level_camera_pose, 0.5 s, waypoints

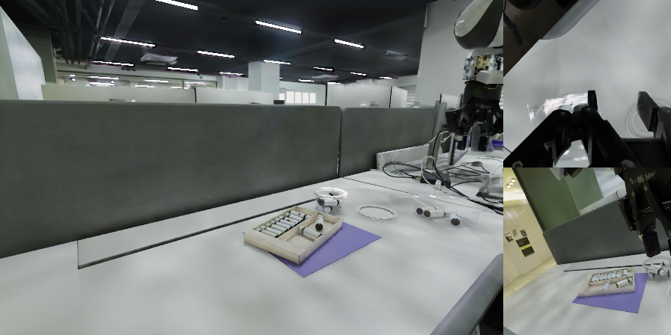R 576 85 643, -1 100 -2, -99 -1 16, 40. Camera 361, 0 21 98, 100 1 0
R644521411499600498401499516040

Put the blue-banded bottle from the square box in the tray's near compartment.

R670558445500600500416500555040
